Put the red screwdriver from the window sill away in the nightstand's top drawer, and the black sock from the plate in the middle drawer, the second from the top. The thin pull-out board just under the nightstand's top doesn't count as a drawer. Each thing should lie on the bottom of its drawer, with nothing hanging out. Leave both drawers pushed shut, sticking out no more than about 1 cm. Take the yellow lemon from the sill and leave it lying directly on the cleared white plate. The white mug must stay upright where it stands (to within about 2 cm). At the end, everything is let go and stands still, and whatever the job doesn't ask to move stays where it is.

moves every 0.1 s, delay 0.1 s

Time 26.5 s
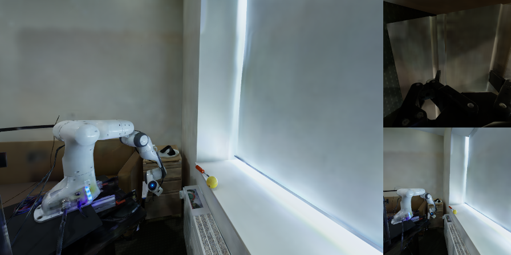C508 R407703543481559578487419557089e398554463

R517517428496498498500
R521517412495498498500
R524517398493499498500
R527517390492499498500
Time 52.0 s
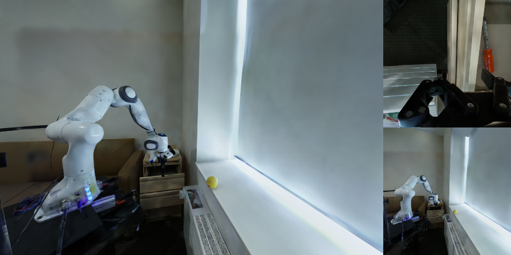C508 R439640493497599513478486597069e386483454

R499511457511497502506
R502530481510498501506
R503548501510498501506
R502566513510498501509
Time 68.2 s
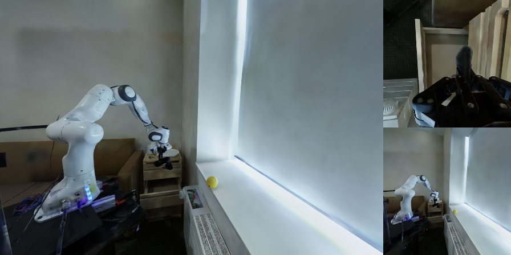C508 R424631525479597512477483596016e383484456

R498601527494501504490
R498599527494502504490
R501593525497502504490
R504589524499502503490
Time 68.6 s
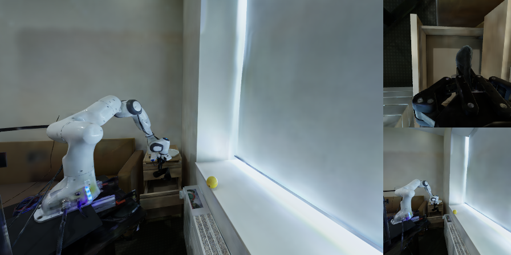C508 R421654526476597504476490596016e386502466

R507585522500502502490
R508583521501503501490
R508575520502503501490
R507568520502503501490
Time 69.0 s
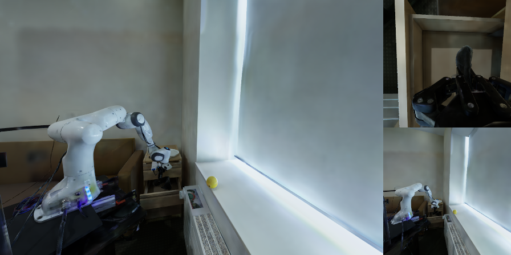C508 R420680527474597501475492596016e390525470

R507555519503503500490
R506545519503503500490
R506537518502503500490
R506532518502504500490
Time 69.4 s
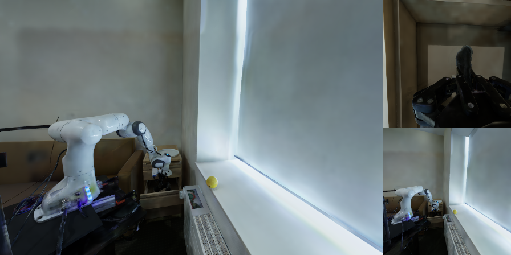C508 R421693527474597501475492596016e391539469

R505524516502503500490
R504519513502503501490
R504514512501503501490e510522491
R504511511501503501490
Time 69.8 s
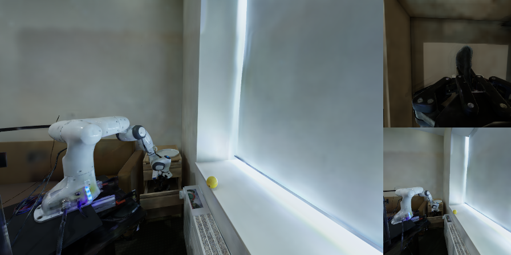C508 R421699529475597502475491596016e391546468

R504509510501503501540
R505509509501503500540
R504509508501502500540
R504509508501502500534
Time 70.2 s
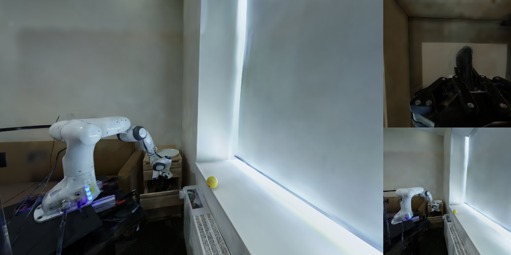C508 R421699530474596503476491597031e393547467

R504508509501502500524
R505504511501501499514
R505500512502500499505
R502497510
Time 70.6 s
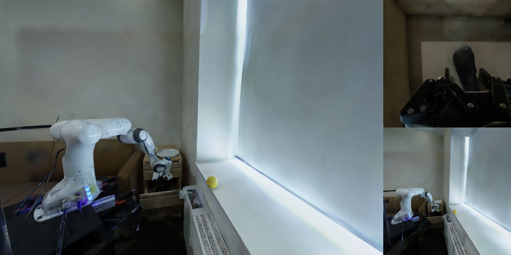C508 R422702530474596503478491597061e394550466

R500496506
R500497502
R500498499
R499499498
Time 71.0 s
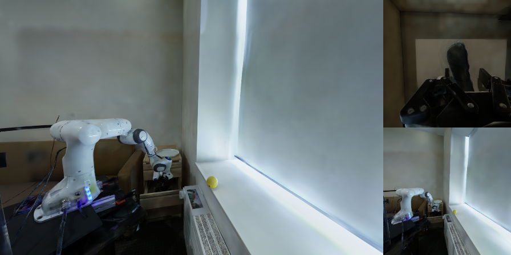C508 R422702532474597504478490597061e394551466

R499499497
R499499497
R499499497
R499499497
R499499497
R499499497
R499499498
R499498498
R500498499
R500498499
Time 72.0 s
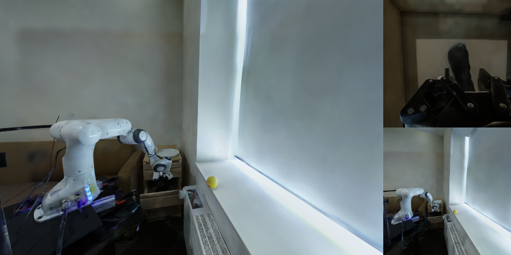C508 R422702532474597504478490597061e394551466

R500498500
R500497500
R500497500
R500498500
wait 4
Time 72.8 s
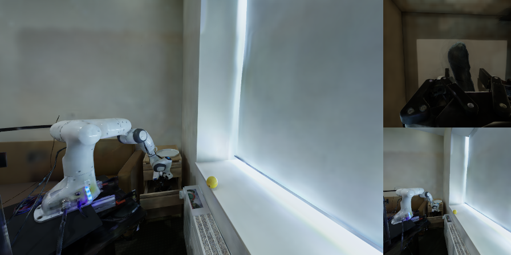C508 R422702532474597504477490597061e394550466

hold
R500484499
R500469499
R500443498
R500423498
R503417479501501499500
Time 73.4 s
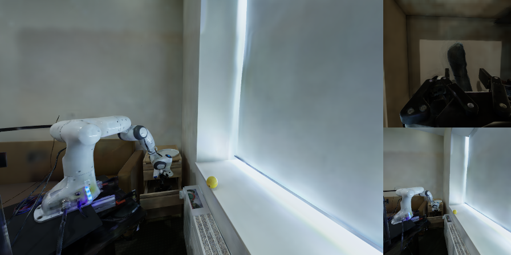C508 R423694532474596504477490597061e394542467

R505418459503502498500
R512443431505502497507
R517467410507502495507
R519485400508502495509
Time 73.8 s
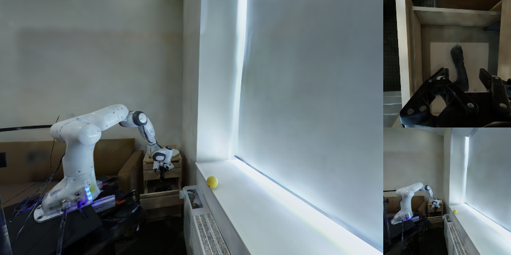C508 R426674524475597508477486596065e397519466

R520495398509502495500
R522496402509502494508
R525495407510502494505
R524508420511502493509
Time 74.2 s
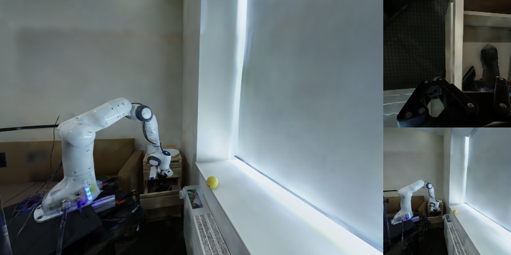C508 R432673493479596516477479595074e413509453

R523521433511502493500
R518522458508503495500
R512545481507503496500
R507566499506503495500e536599437
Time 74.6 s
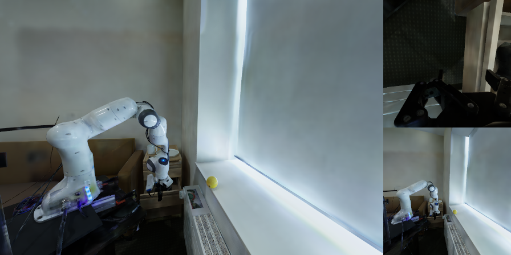C508 R437675472483595527476469592081e435513427

R503582512505504494507
R502593515505505494507
R504586515504507495507
R507573513503507495500
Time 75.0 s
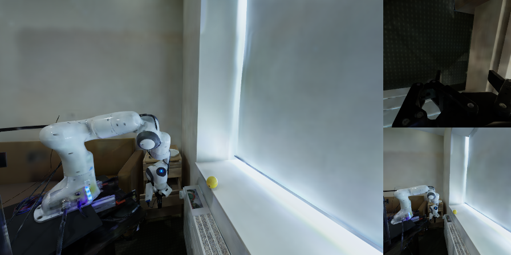C508 R436688473484593533473464589088e443532413

R510552516501507495500
R512534519500506495500
R511521521499505495500
R510515521498505495500
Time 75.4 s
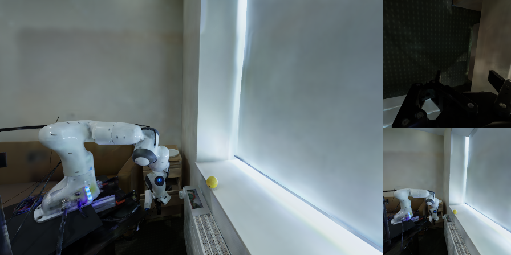C508 R434703478486591538475460588089e441551410

R508514520497504496500e489512526
R505515518496504497500e489511529
R503515520496504497500
R501515523496504497500
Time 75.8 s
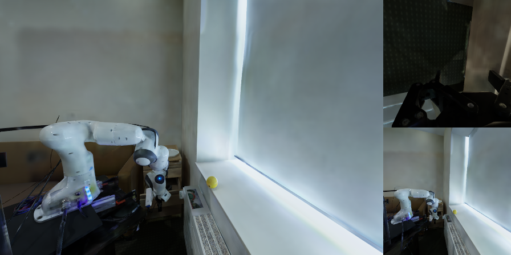C508 R434703485487591539475459588089e439553415

R497515536496505498500
R494515548496505498500
R491516559496505498500
R489516567497505499500
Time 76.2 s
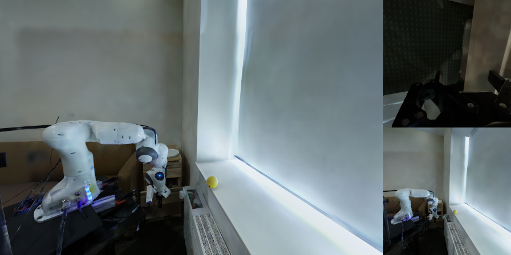C508 R431703495488592538474460588089e436552424

R488516569497504499500
R489516567497504498500
R490516564497503497500e436510566
R491516561498503497500e435515556
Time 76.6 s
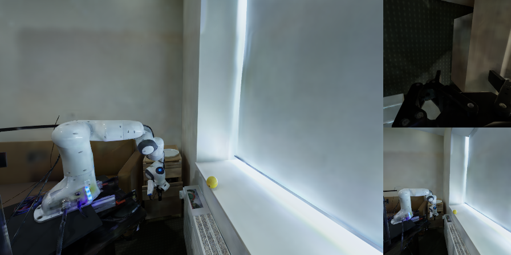C508 R427703513487592538475460588089e425550443

R494517548498503498500
R498517536499503498500
R504514528500504498500
R506512525501504499500
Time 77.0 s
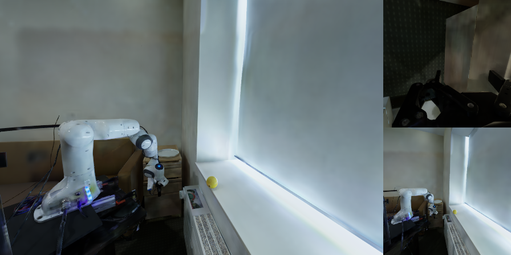C508 R421704529489593535474463589089e409550458

R507511523501505500500
R506511523501505499500
R505510525501504499500
R503510527501504498500
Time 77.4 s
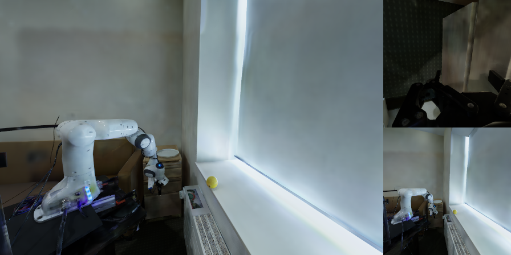C508 R421705533488593535475463590089e404551461

R504510523501504498500
R505510518501504498500
R506510513502503498500
R506509511502503499500
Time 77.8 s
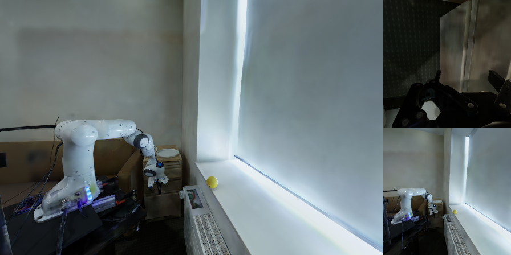C508 R420705536489593534475464590089e400553463

R506508511502503499500
R506508511502503499500
R506506511502503499500
R508503512502502498500
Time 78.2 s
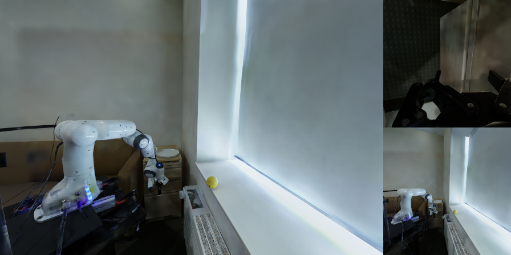C508 R419707536488593534476464590089e399554462

R509499512502501498500
R508495511
R507493510
R506492509
